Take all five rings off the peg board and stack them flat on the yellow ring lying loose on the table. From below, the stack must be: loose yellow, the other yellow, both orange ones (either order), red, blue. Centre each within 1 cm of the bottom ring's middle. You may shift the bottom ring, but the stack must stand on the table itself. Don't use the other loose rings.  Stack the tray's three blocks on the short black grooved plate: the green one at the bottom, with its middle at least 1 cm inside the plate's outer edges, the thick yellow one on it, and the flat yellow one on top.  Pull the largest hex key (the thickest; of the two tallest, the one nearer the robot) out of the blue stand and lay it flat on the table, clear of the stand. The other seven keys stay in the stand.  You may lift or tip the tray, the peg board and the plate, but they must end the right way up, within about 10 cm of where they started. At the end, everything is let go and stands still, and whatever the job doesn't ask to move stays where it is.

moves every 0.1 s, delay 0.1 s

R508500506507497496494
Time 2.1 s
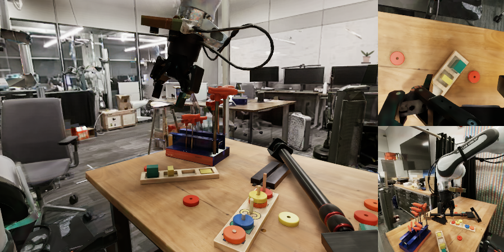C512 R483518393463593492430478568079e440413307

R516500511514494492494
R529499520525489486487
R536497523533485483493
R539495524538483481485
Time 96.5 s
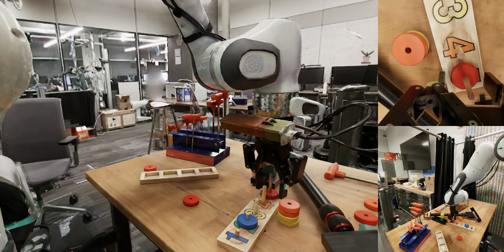C512 R542565369500600500439500579047e460424334

R498501500500500500460
R497501499500500500462
R495496498500500500465
R493491497500500500465
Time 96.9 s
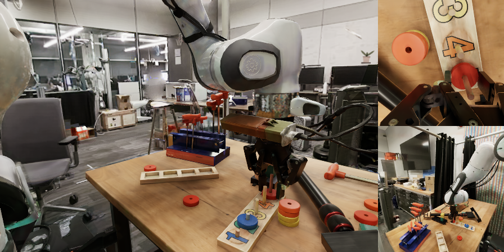C512 R542565369500600500439500579035e460424333

R493481497500500500465
R494472497
R495464497
R493460498
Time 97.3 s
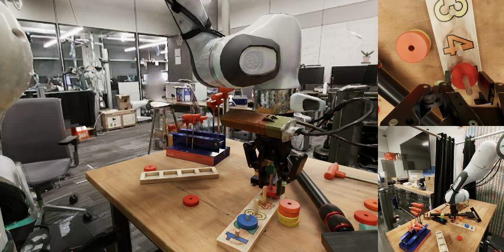C512 R543561369502600500438501578035e458422330

R491460497
R491460497499502503490
R491466496499502503490
R492471496499502502490
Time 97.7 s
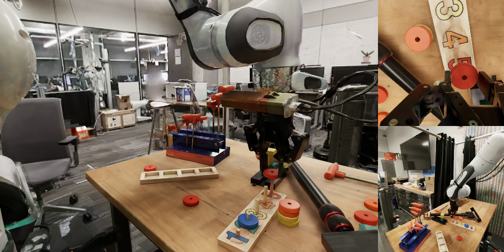C512 R542551369502600501438500578035e456418322

R494476490498502502490
R496481485498502502490
R500493465498502502490
R503504447498502502490
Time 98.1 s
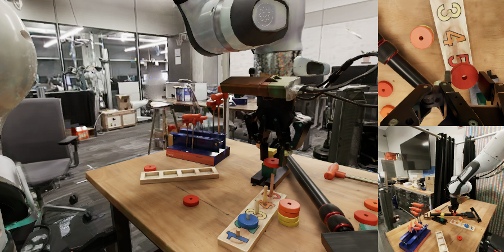C512 R543546367502600502438500578035e455416316

R503514443498501502490
R504520448
R503519466
R501518482
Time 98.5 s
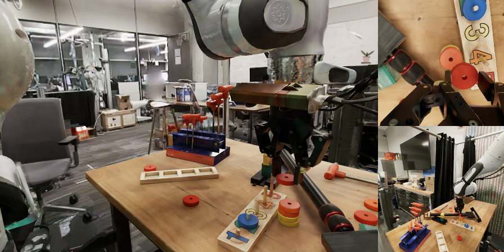C512 R544551352500600501439499579035e456416314

R501513493
R503509497
R503505498
R503502499
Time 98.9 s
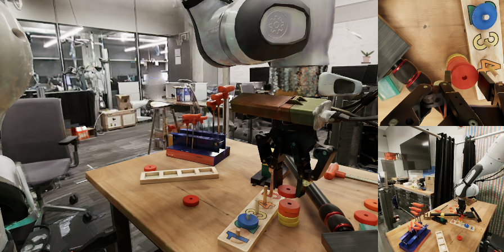C512 R543554350500600501438499579035e457416315

R503501499
R503501500
R503501500
R503500500
R503500500
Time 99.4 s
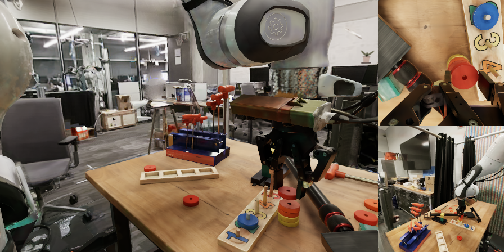C512 R544554350500600501439499579035e457417315

R503499500
R502499501
hold
hold
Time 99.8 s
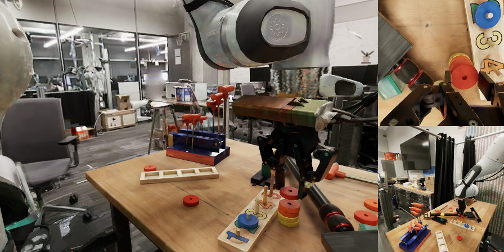C512 R544554350500600500439500579035e457417316

hold
hold
hold
hold
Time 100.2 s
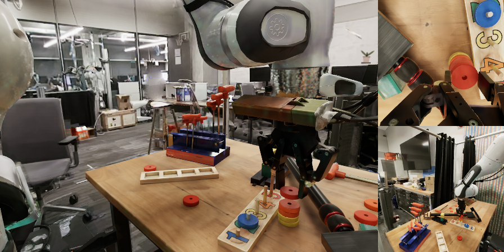C512 R545554350500600500439500579035e457417316

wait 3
R499504500
R499509501
R500511500
R500511500
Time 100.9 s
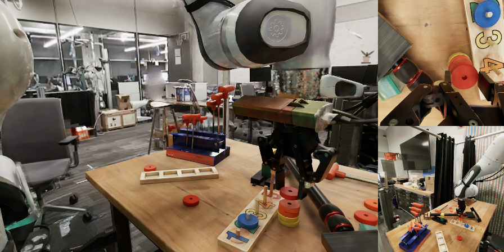C512 R544555350499600501439499579035e457417317

R501509501
R503506501
R504504502
R504502502
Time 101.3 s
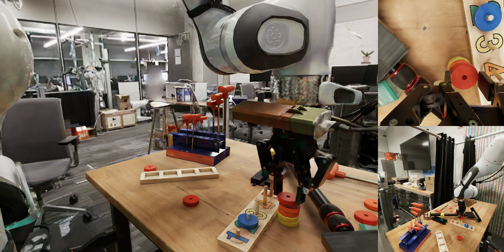C512 R544557350498600500439499579035e458418319

R504502501
R503502501
R503502501
R503502501
R502502500500500499514
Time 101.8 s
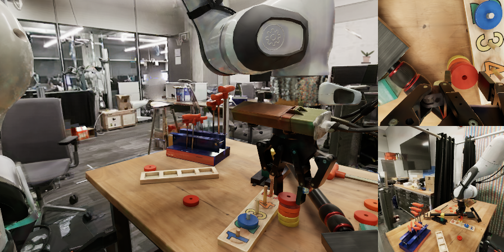C512 R544557351499600500439500579035e458418320

R502502499500500499514
R501501498500500500514
R500500499500500500510
R497495498
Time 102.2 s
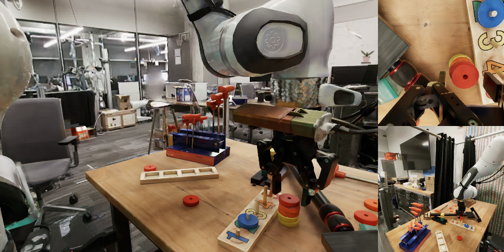C512 R545558350500600500439500579050e458418321

R495490498
R495484498
R495478499
R488476498501500501500
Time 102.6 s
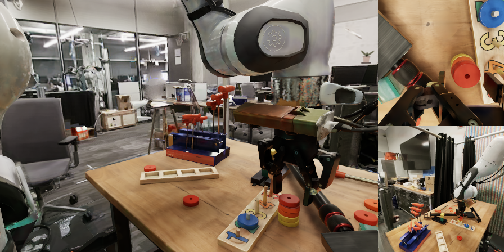C512 R545557350501600499438501578050e458418319

R480476497501498502500
R457485492501490502500
R436494487501482503500
R429504487502481503500
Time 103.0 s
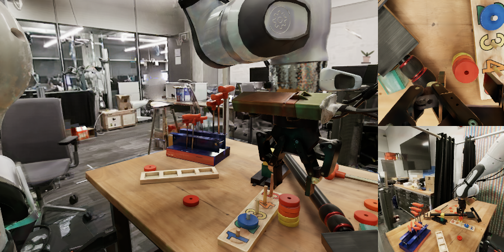C512 R541552347502600497431504572050e455416310

R432510490503484503500
R450512494504490501500
R467513497504495500500
R481509499503498500500
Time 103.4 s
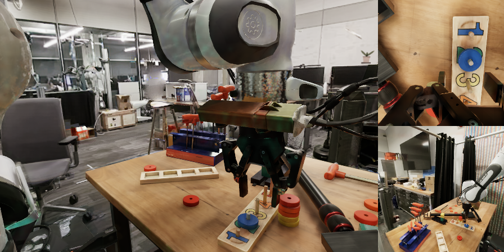C512 R526556345500600499422501562050e452414299

R489505499
R493502499
R495500499
R495500499
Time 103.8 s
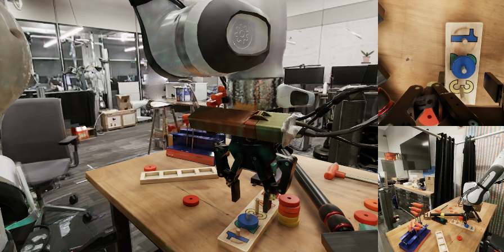C512 R525557345500600499422500562050e452414297

R495500499
R495500499
R496499500
R496499501
R498499502
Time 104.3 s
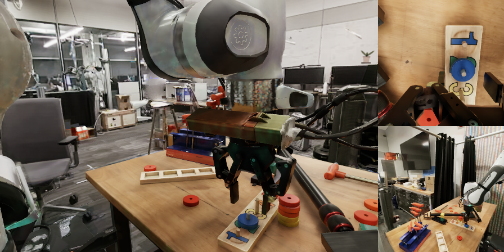C512 R524558344500600500421500561050e452414296

R499499502
hold
hold
hold
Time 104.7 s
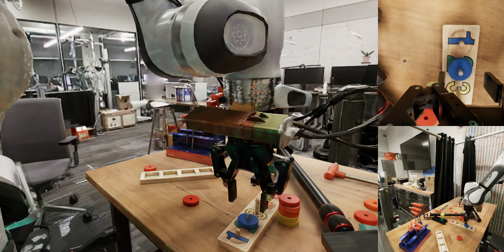C512 R523557345500600501421499561050e452414296

hold
R501510499
R501519499
R501524499
R502526498
R504520497497499500500
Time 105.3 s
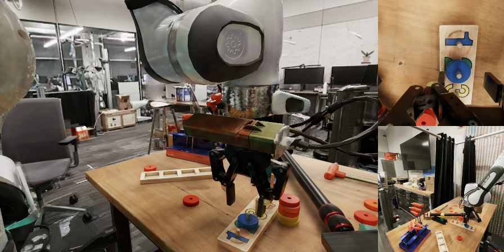C512 R522561346499600503422498562050e453414299

R505514497497499499500
R506508497
R506505498
R506503499
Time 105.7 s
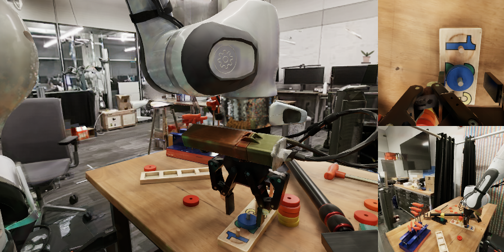C512 R522564345500600500422500562050e454415305

R505503499
R505503499
R504503499
R503502500499499500460
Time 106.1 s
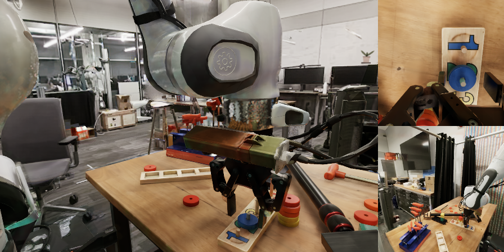C512 R523565345500600501421500562050e454415306

R501501500499499500460
R500500501500500500460
R499500501500500500461
R496495499500500501465
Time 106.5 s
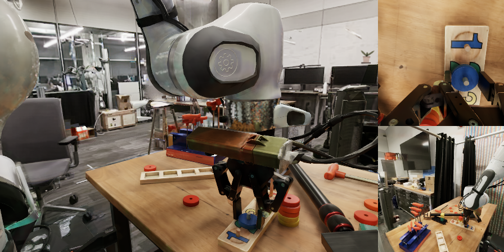C512 R524565345500600500421501561036e454415308

R494490498500500500465
R494483498500500501465
R494476498
R493471498502502502490
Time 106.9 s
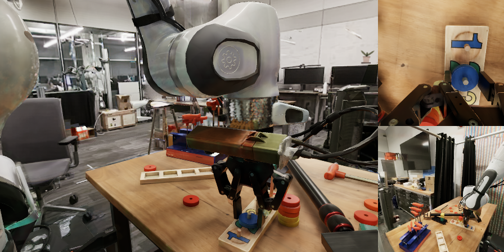C512 R524564344501600498420503560036e454415305

R494468499503502501490
R499468500503502501490
R503469501502502501490
R526469506
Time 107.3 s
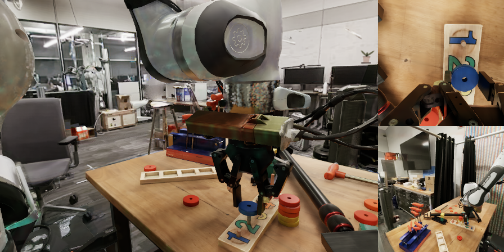C512 R524557345501600500420501560036e452414297

R547469511
R556477513
R558487513
R542502507496500501490
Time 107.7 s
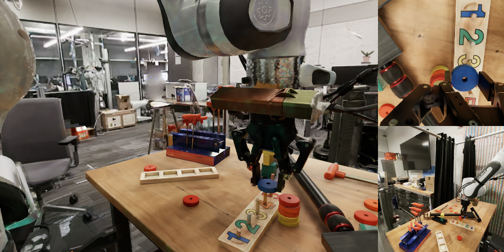C512 R537548350501600505422498562036e453414300

R528513502495500501490
R514514498494500501490
R507510495496500501490
R503503496
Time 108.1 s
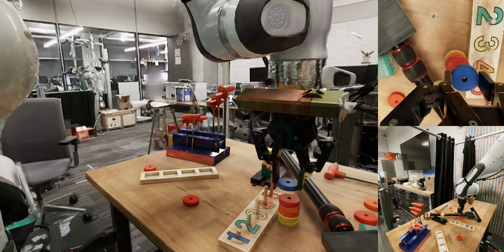C512 R544552351501600500421500562036e456416313

R502499497
R501497498
R500497498
R499498498
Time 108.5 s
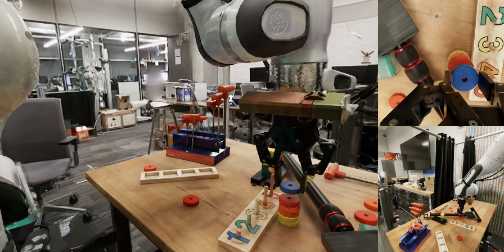C512 R544552351501600500421501562036e456416315

R498498498
R498498498
R498498499
R498498500
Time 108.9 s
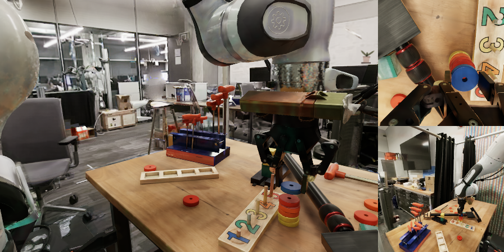C512 R545552350501600500422501562036e456416315

R498499500
hold
hold
hold
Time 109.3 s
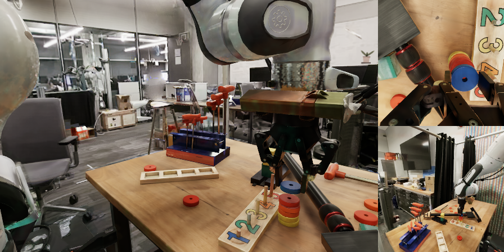C512 R544552350500600500422500562036e456416315

hold
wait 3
R499506500
R499511499
R500512499
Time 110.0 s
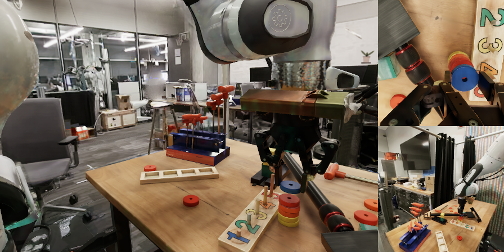C512 R544552350499600501421499562036e456416315

R502513498
R504511498
R505509499
R506508499498500498490
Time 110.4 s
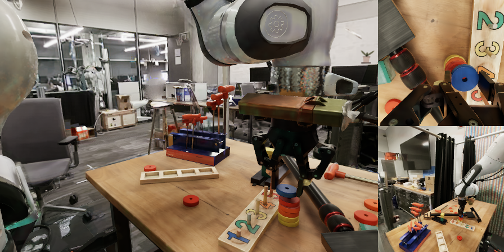C512 R542554350498600502421497562036e456417315

R507507499498500497490
R507506499498500497490
R508506499498500497490
R506506499
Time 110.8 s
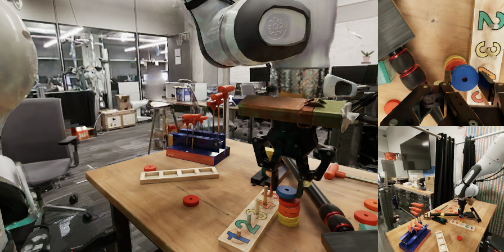C512 R543554350499600501421498561036e457417317

R505505500
R503503500499500499514
R502501500500500500514
R501499500500500500514
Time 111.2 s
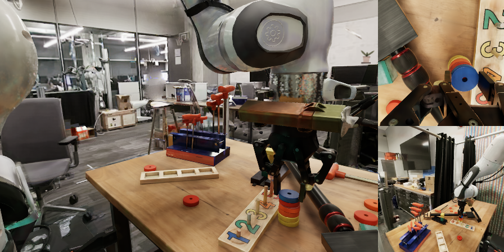C512 R544556350500600500421500562041e457418319

R501499500500500500509
R499493500
R496488499
R496482499
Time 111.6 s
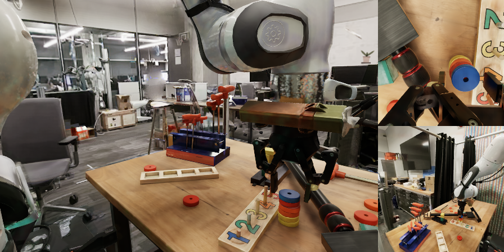C512 R544556350501600499421501561050e457417318

R494476499
R493464500
R490454501502502502500
R489451501502502503500
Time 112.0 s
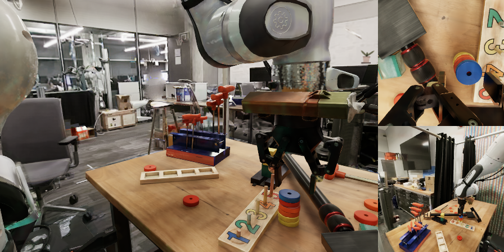C512 R546549349503600497420504560050e456416312

R488452501503502503500
R489465499502502503500
R490479497501502502500
R491490495
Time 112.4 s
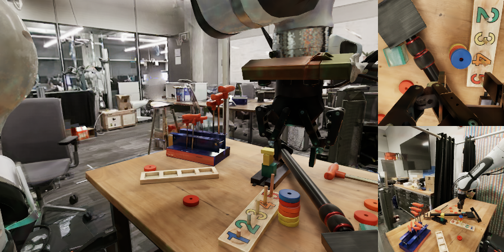C512 R545538351502600501421501561050e453414301

R491496495
R491498495
R491499495
R492498497
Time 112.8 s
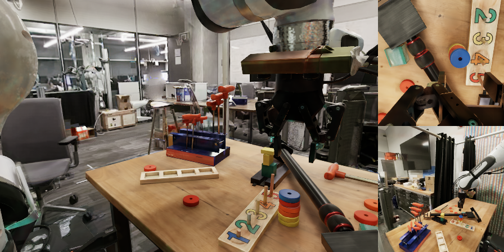C512 R545538350501600500421501562050e453414298

R494498499
R495498500
R497499501
hold
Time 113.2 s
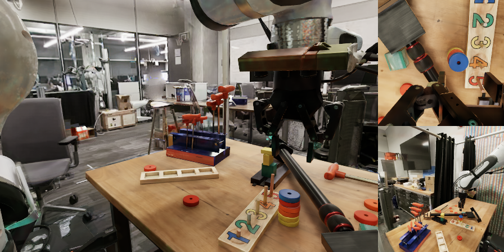C512 R543537349500600500422501562050e453414297

hold
hold
hold
R502501499
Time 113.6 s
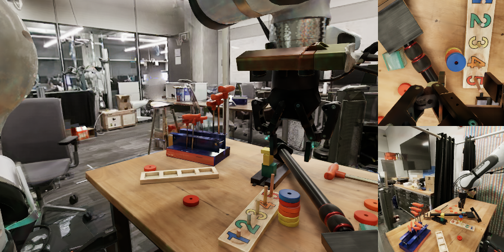C512 R543537350500600500421500562050e452414296

R502501499
R502501499
R502501499
hold
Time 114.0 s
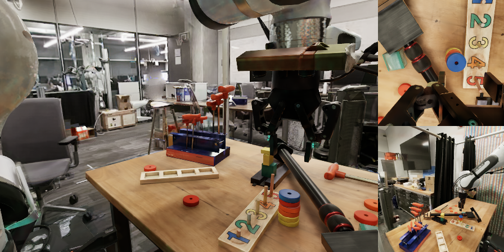C512 R543537349500600500422500562050e452414296

hold
hold
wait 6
R502499501
R502499501
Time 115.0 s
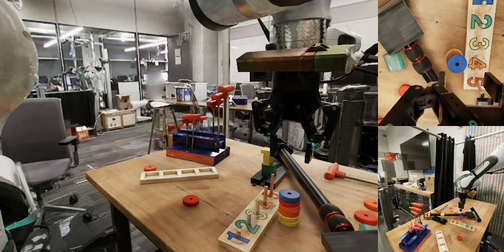C512 R543538349500600499422500562050e453414296

hold
hold
hold
hold
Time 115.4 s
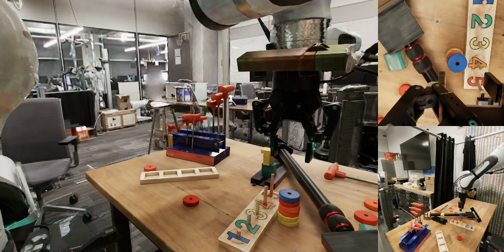C512 R543537349500600500422500562050e453414296

done
